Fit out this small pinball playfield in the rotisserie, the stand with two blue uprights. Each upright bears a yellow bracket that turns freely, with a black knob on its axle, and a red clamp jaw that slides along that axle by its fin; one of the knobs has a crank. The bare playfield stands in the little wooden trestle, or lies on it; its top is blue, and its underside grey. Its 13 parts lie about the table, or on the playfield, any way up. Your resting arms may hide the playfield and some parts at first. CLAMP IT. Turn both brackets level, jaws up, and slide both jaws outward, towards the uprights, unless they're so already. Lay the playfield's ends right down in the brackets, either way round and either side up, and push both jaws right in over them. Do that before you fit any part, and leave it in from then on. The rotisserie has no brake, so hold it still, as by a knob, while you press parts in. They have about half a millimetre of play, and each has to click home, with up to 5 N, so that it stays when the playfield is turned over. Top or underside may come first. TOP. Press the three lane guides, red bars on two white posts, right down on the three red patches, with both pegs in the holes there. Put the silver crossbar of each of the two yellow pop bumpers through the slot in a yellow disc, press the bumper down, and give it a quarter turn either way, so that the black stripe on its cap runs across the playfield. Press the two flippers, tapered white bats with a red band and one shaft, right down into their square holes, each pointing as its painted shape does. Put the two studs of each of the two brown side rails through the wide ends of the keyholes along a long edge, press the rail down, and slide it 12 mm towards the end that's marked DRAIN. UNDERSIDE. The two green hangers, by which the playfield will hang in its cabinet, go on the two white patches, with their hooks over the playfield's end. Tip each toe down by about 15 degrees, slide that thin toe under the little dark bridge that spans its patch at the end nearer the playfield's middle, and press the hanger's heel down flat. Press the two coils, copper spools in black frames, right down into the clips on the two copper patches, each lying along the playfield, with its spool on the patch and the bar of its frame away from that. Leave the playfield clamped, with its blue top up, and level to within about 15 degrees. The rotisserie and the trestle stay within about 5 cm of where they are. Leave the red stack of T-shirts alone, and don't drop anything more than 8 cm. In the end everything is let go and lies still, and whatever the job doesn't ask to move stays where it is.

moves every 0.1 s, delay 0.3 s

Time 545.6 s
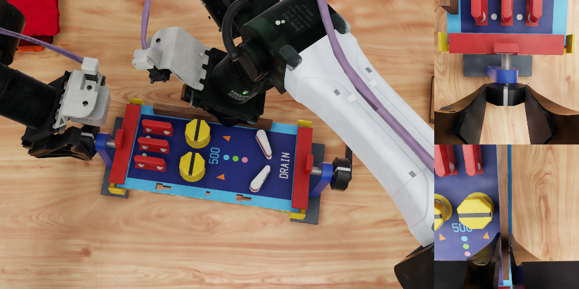C576 R501661298455589493515515598009 L456663289568571481487486402044

R528508493494502491492
R525507494495502492492
R523506495495501494492
R520505496496501495492
R517504497497501497492
R516503497497500497492
R515504497497500497492
R515504497497501497492
R514503497497501497492
R514504497497501497492
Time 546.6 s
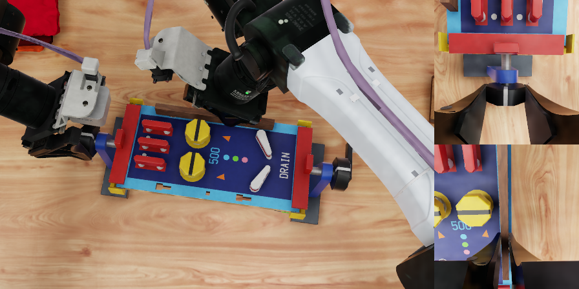C576 R501661298455589493514515598009 L456663289568571481487486402044

R514503497497501497492
R514504497497501497492
R514504497497501497492
R514503497497501497492
R514504497497501497492
R514504497497501497492
R514503497497501497492
R514504497497501497492
R514504497497501497492
R513505497496501497492
R513506496496501497492
R512508496496501496492
R512509495495501496492
R516510494495502495492
R520510494494502494492
R524510493494503492492
R528511492493503491492
R531511492493504490492
R535512491493504489492
R534512491493504489492
R533512491493504489492
R526510493494503491492
R522508494494503493492
